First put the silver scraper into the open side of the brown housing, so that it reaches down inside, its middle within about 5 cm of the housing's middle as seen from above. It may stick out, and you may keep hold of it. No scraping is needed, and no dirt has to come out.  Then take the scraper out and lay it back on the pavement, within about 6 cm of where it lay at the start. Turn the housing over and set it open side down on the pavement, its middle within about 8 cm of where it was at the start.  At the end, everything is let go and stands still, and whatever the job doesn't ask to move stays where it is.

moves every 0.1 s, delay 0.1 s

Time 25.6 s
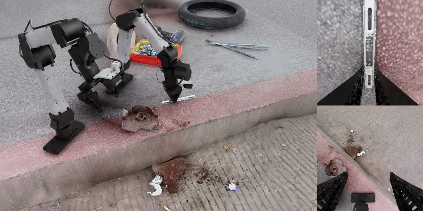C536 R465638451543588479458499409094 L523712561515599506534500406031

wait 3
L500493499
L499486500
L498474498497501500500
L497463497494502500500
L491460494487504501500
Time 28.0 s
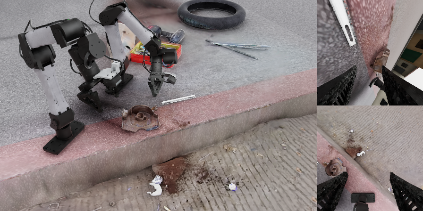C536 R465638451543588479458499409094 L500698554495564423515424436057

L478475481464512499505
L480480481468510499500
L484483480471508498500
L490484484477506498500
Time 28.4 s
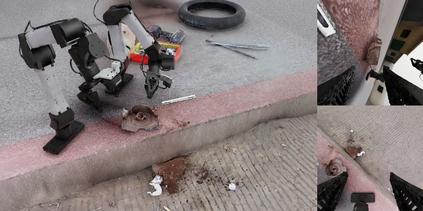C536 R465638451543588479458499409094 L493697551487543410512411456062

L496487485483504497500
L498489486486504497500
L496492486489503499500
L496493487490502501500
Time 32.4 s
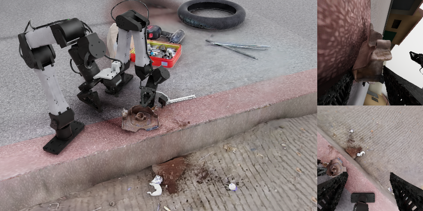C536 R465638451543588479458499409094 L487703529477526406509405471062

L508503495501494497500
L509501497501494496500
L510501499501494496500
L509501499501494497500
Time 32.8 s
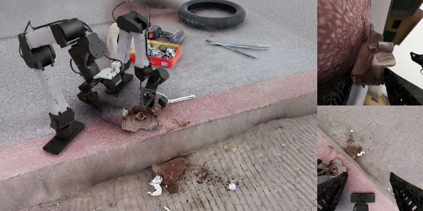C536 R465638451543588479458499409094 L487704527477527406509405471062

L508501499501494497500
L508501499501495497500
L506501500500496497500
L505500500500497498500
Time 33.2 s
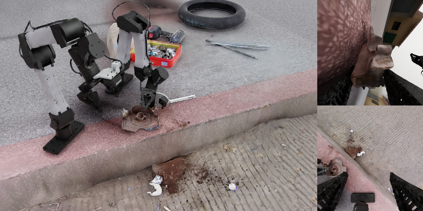C536 R465638451543588479458499409094 L488704527480527406508405470062

L503500501
hold
hold
hold
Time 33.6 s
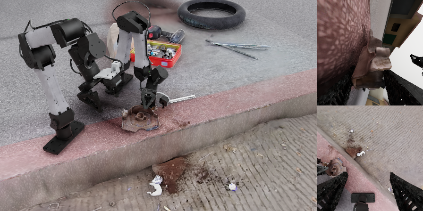C536 R465638451543588479458499409094 L489704527482528406508405471062

hold
L500500500500500500460
L499500500500500500460
L499500500500500500460
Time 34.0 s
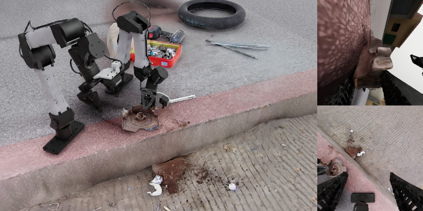C536 R465638451543588479458499409094 L489704527483528406508405470049

L500500500500500500460
L500500500500500500460
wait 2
L499495500
L499490500500500499490
L500481499502501494490
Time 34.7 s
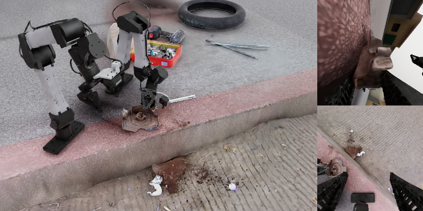C536 R465638451543588479458499409094 L489704527483528406507405470049

L499473498503501489490
L498468494503503482490
L497471492504505477490
L499482493504504483490
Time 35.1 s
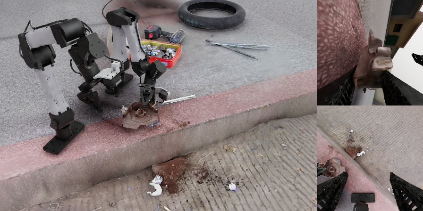C536 R465638451543588479458499409094 L488698527487533407497406467049

L502489495502503489490
L503492497501502494490
L503490495499502495490
L503486494497503495490
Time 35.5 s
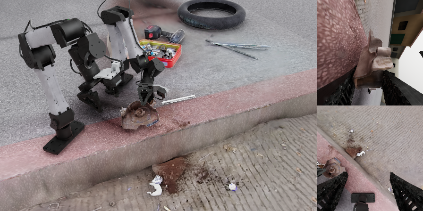C536 R465638451543588479458499409094 L487698527489540409490408461049

L504483493496503495490
L503483493495503495490
L501486495496503496490
L498492497497502498490
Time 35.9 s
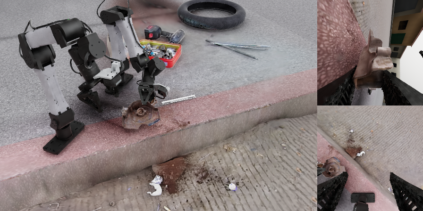C536 R465638451543588479458499409094 L489695526490539409486408462049

L498496498
L498498499
L498498499
L499498499
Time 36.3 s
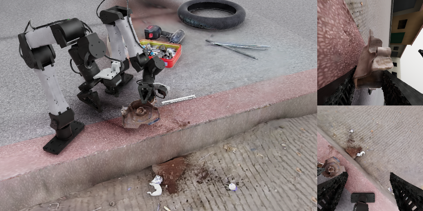C536 R465638451543588479458499409094 L489695526490538408485408463049

hold
hold
hold
hold
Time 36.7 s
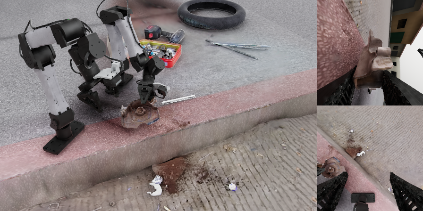C536 R465638451543588479458499409094 L488694525489538408485408464049

hold
hold
hold
hold
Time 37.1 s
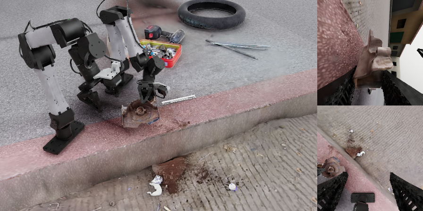C536 R465638451543588479458499409094 L489694525489537408484408465049

L499502501
L499502501
L499496499503501493490
L498489497505502485490
L499483496507503478490
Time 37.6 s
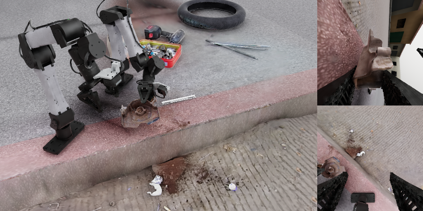C536 R465638451543588479458499409094 L488693525489537408483408465049

L504481496509501473490
L507487498511500473490
L506493501514499473490
L507496503515499473490
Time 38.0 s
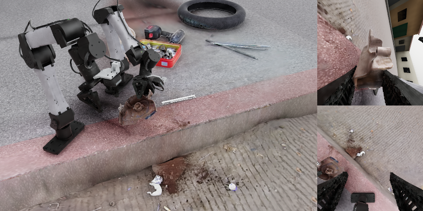C536 R465638451543588479458499409094 L486684521492540409457416467049

L508494503515499472490
L509492503514499471490
L510491504514500470490
L510492504513500469490
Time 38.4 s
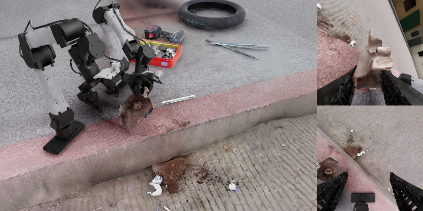C536 R465638451543588479458499409094 L484680520498549413437432463049

L511492505513500468490
L512492505513500468490
L513491504513500468490
L514490504512500467490
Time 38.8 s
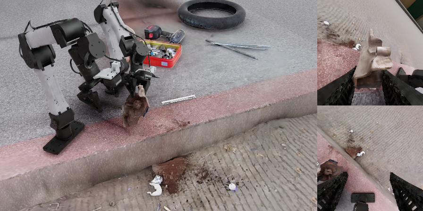C536 R465638451543588479458499409094 L482678519506556418420454463049

L514490504512500467490
L515489505512500466490
L516488505512500466490
L516487505511500466490
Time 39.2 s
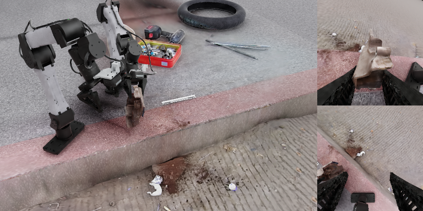C536 R465638451543588479458499409094 L480678518514561422408479467049

L517487506511500466490
L517487506511500465490
L517487506511500465490
L517488506511499465490
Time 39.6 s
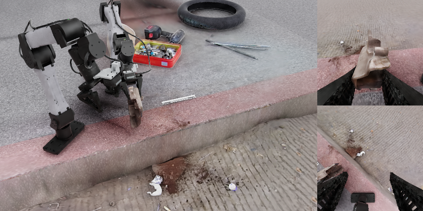C536 R465638451543588479458499409094 L479678517521563426403502474048

L518489506511499465490
L518492507511499465490
L519495507511498465490
L519500507511498465490
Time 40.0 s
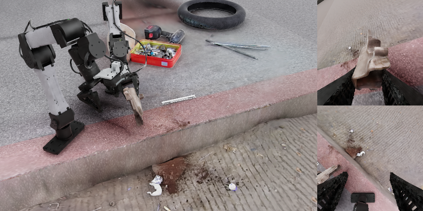C536 R465638451543588479458499409094 L477677517531563428406529485048

L519505507511497464490
L519509507512497464490
L518509507512497464490
L519507507511496464490
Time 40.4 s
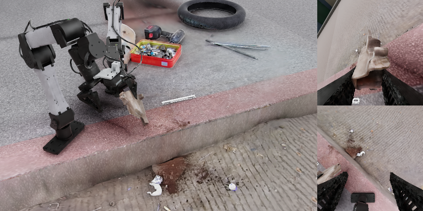C536 R465638451543588479458499409094 L475681517542560432417556499048

L518506507510496464490
L519510509511495464490
L519511511512494464490
L519514513512493464490
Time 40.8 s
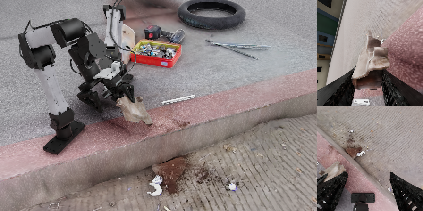C536 R465638451543588479458499409094 L473686516550554432433573509048

L518516515513493464490
L518518516513492465490
L518518518513491468490
L519513519510490474490
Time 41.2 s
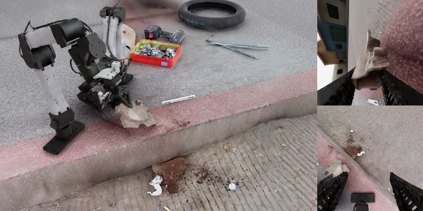C536 R465638451543588479458499409094 L472693514561544434459589521048

L520511520509489479490
L520511521507489482490
L519511521507489484490
L518511521507489486490
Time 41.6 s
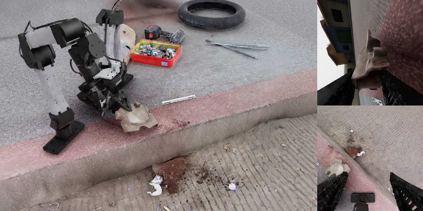C536 R465638451543588479458499409094 L472697514566538435471593525047

L517511521507489487490
L517513522507489489490
L517514522507490490490
L517514523507490491490
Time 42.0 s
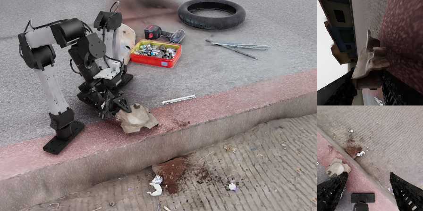C536 R465638451543588479458499409094 L472698514568534435476594524047

L517513522507490492490
L516513523508490493490
L516512523508490493490
L516512523509491493490
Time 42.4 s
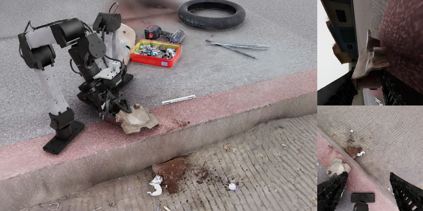C536 R465638451543588479458499409094 L472699514569533435477595523047

L516512523509491493490
L516512523509491493490
L514512522509491493490
L514511521508491494490
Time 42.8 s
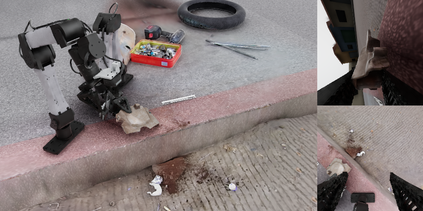C536 R465638451543588479458499409094 L472699514569532435478595524047

L513510519507492495490
L510507515506494496490
L508505510505495497490
L506504507504496498490
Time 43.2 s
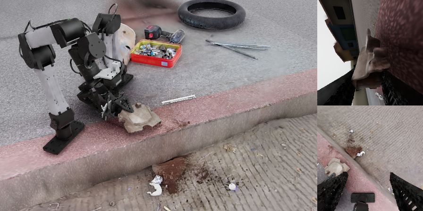C536 R465638451543588479458499409094 L474700518573532440481594526047

L504503505503497499490
L503502502
hold
hold
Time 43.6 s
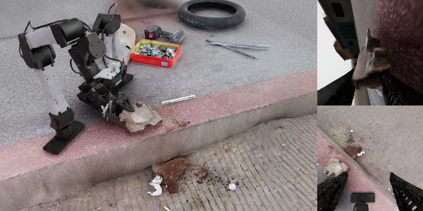C536 R465638451543588479458499409094 L475701519576532443481594527047

hold
hold
L500503499500501501514
L499505498500501501508
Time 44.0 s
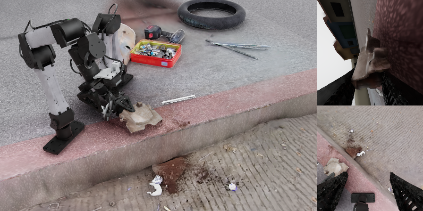C536 R465638451543588479458499409094 L475701519576532443481594528048

L498507499501501503519
L492500494498502505510
L487493493498503509513
L482494495503504512508
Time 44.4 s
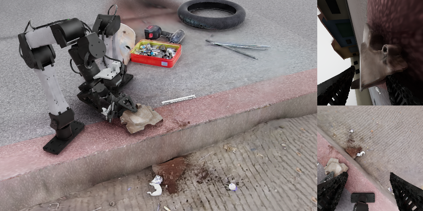C536 R465638451543588479458499409094 L477704522578535448479593531067

L478492498506506514510
L475490499507506515507
L470481500505506515508
L467472500503506514505
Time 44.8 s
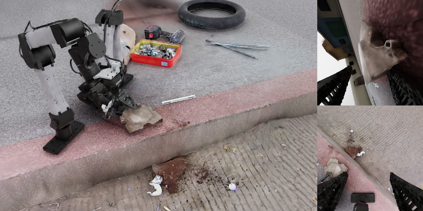C536 R465638451543588479458499409094 L475703526575546453470587539080

L470469499501505512500
L474474501501505510500
L481486500501505508500
L484491496500505507500
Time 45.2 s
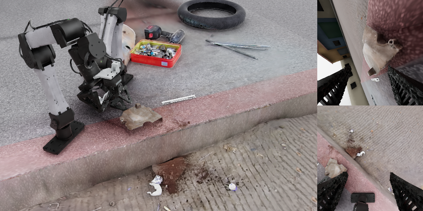C536 R465638451543588479458499409094 L470696528571553455465583542083

L485491490497505506500
L484489485494505507500
L483487483492506507500
L483487481492506507500
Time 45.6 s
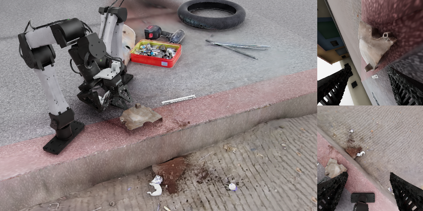C536 R465638451543588479458499409094 L470697530571556458464581546083

L486488483493505505500
L490491487494503503500
L494496492497502502500
L497497495497502501500
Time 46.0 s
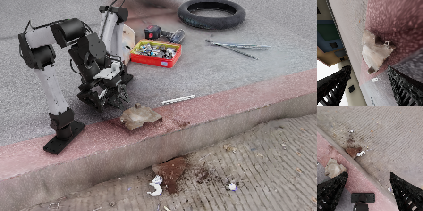C536 R465638451543588479458499409094 L467694527567557453462581544083

L499497496
L500498497
hold
L501502502
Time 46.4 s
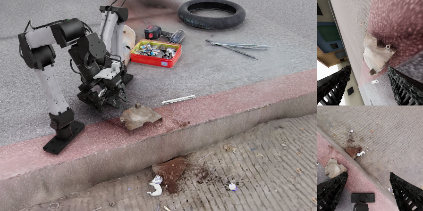C536 R465638451543588479458499409094 L466693526566557450461582542083

L501503503
L502503503
L502503503
L502503503
L502503503
L501502502
hold
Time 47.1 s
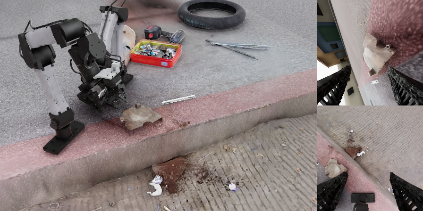C536 R465638451543588479458499409094 L466693526566557450461582542083

hold
hold
hold
hold
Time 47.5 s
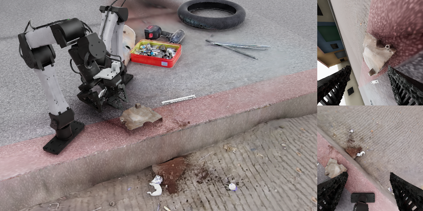C536 R465638451543588479458499409094 L466693526566557450461582542083

hold
hold
hold
hold
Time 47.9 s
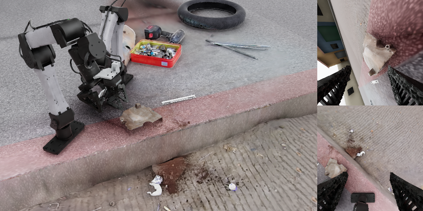C536 R465638451543588479458499409094 L466693526566557450461582542083

hold
hold
hold
hold
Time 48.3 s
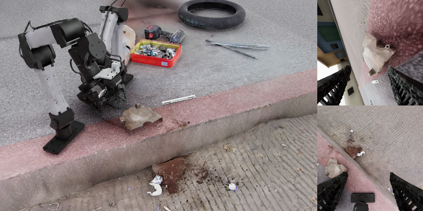C536 R465638451543588479458499409094 L466693526566557450461582542083

done
